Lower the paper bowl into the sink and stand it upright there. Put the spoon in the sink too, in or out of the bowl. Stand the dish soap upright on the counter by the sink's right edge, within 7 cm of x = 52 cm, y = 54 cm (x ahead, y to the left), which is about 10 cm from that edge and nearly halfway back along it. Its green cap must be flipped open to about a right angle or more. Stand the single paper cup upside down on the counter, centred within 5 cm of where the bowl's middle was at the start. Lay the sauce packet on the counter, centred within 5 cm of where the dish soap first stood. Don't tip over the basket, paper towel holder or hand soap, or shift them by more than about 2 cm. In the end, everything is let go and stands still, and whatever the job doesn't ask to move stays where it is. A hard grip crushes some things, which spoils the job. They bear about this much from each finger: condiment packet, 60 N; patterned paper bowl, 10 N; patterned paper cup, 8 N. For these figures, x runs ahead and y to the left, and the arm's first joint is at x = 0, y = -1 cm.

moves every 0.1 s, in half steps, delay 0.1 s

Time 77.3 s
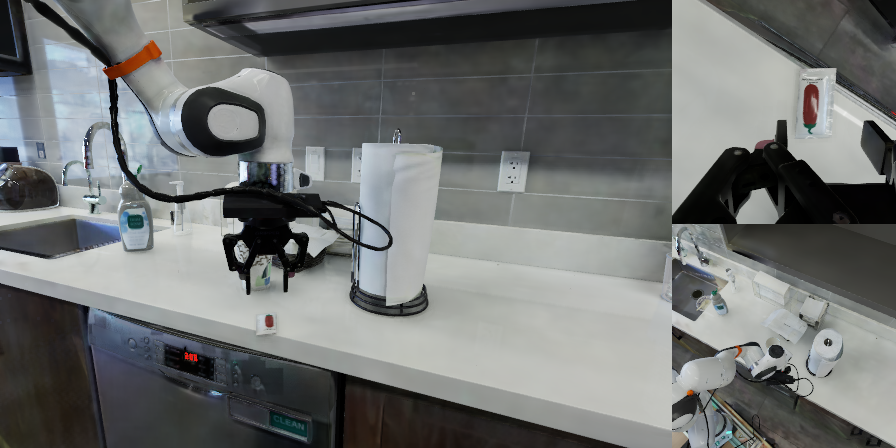C513 R473562387500600500402500478059e403430319

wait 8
R498524500500502498493
R496544499500502498493
R494550499
R492558498
R496556501
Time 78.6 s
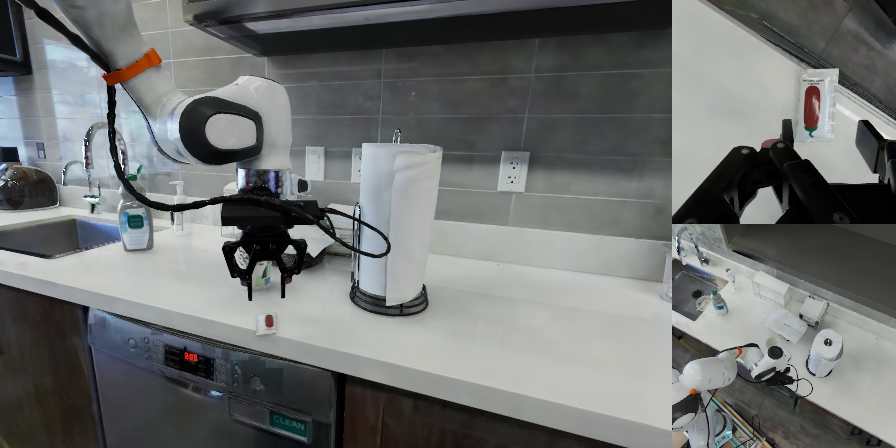C513 R473565387501600501402501479052e404430320

R498552501
R498542501
R498538501
R498532500
R498532500
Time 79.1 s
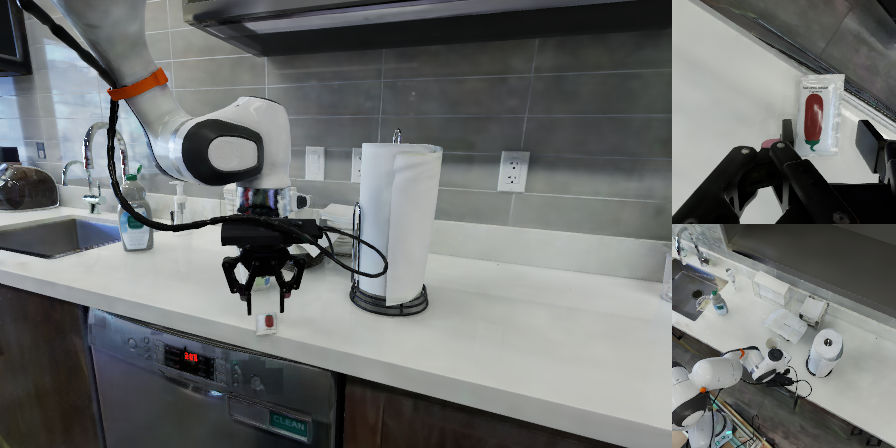C513 R472572387500600501402501479052e410431322

R499528498
R499526498
R499522498
R500520498
R500520498
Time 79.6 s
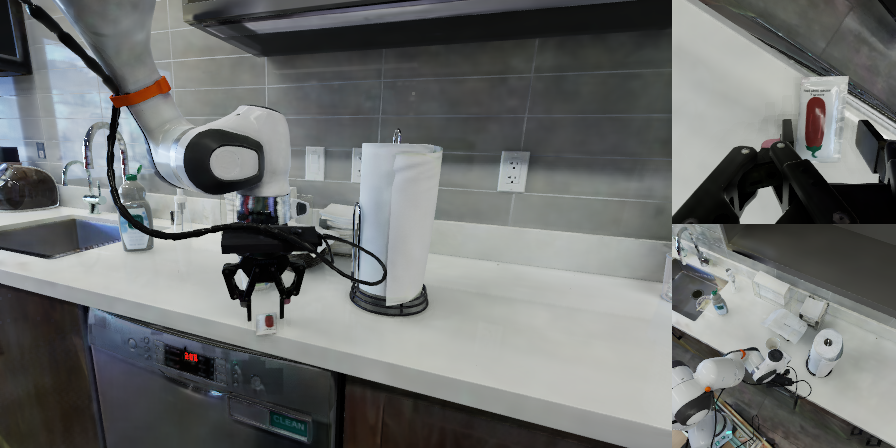C513 R472575387500600501402500479052e412431324

R501520496
R501520496
R501518496
R501516496
R501514496
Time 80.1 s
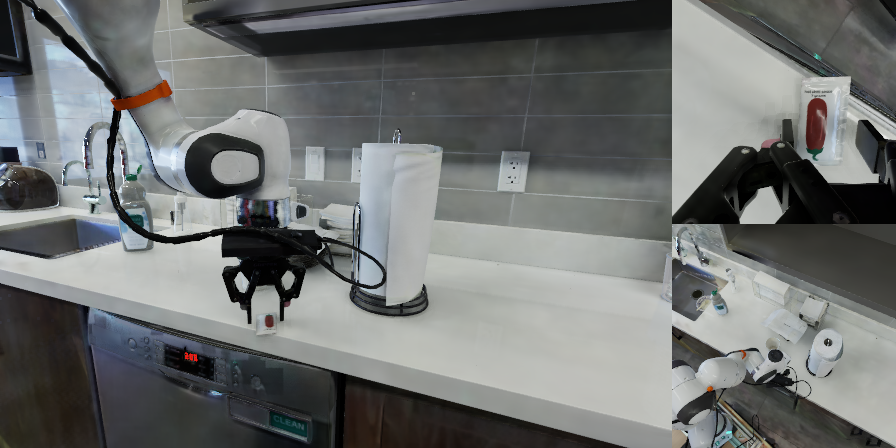C513 R472576388500600501402501479052e413431324

R501512496
R501510496
R501508496
R501504496
R503502497
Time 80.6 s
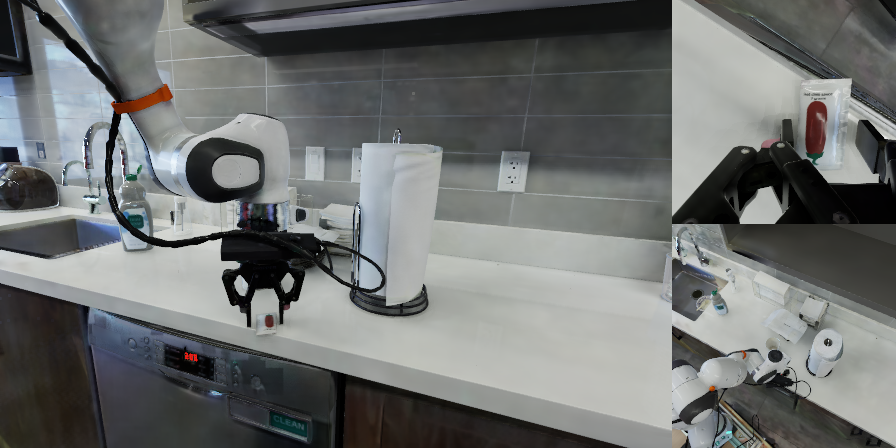C513 R472577387500600501402501479052e415432325

R503502497
R503502497
R503502497
R503502497
R501502496
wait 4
R500504498
R500504498
R500504498500500502460
R499504498500500502460
R499506498500500502460
R497506497500500502461
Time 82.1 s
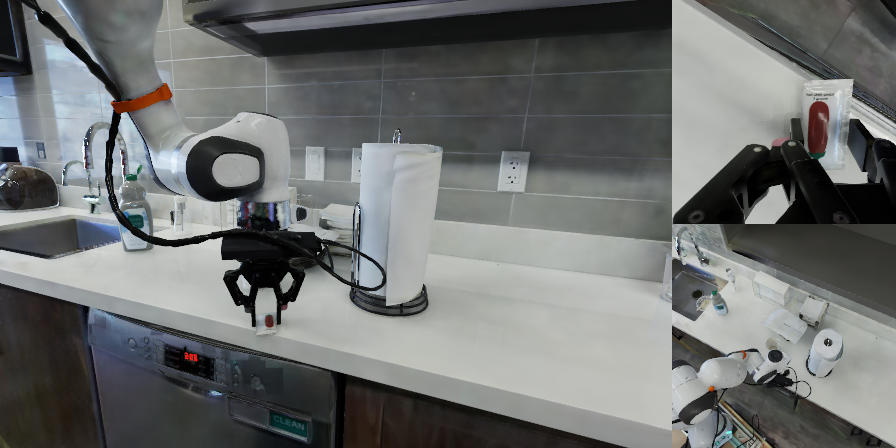C513 R473577387501600501402501479037e414432325

R495504497500500502465
R495504497500500502465
R495504497500500502466
R495504497
R495504497
R495504497
R495504497
R495464497
R495424497
R495424497
R493428504
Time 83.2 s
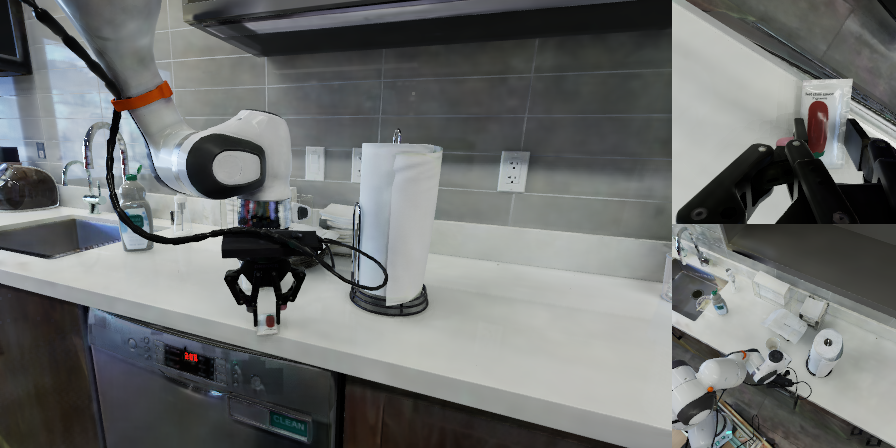C513 R473575386501600500402501480034e413431324

R488446509
R483462512
R481472512
R483476510
R488476509
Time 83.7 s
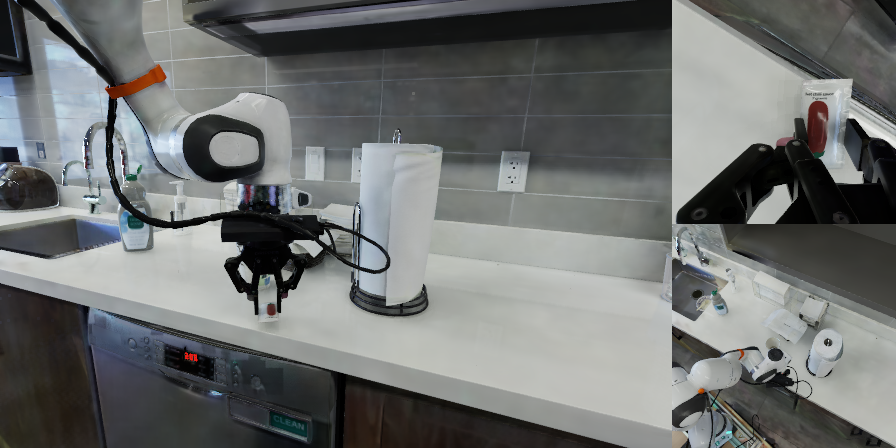C513 R473570386501600500402501480034e408430321

R494480507
R497486503
R500496502
hold
R502506500
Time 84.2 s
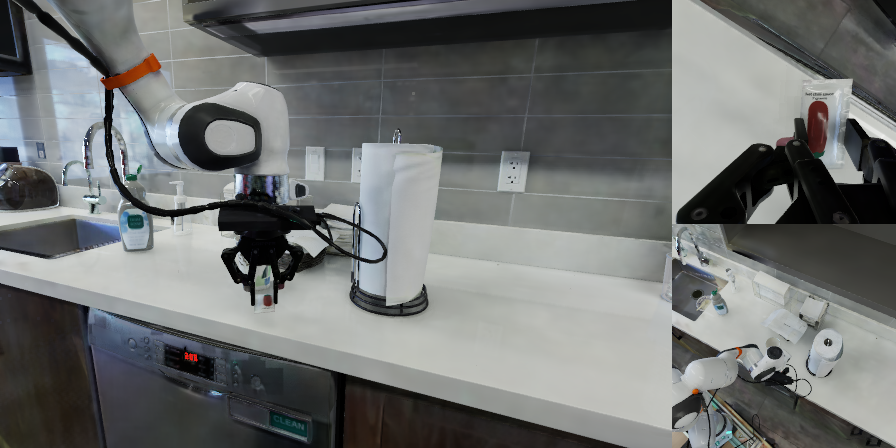C513 R472566387500600501402501479034e405430320

R502506500
R502506500
R500506500
R500506500
R500506500
R501504502
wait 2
R503500503
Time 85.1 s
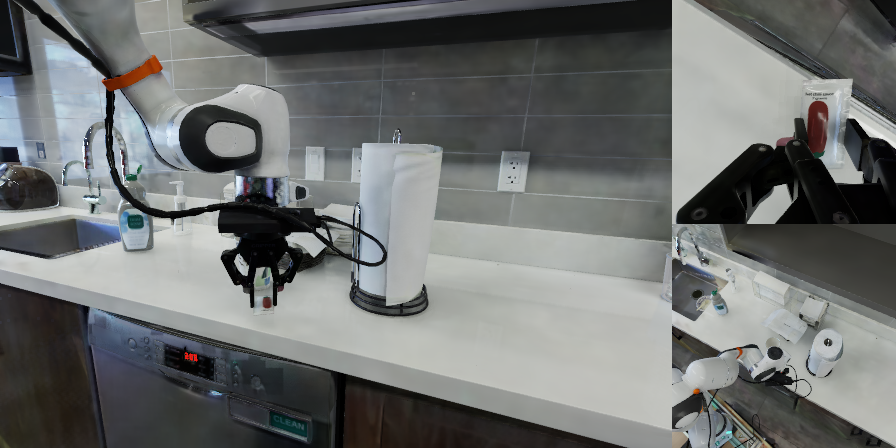C513 R472567387500600500402500479034e406430320

R503498503
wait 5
R474486514500516500490
R448470529500532500490
R420458545500544500490
R399450552498550500490
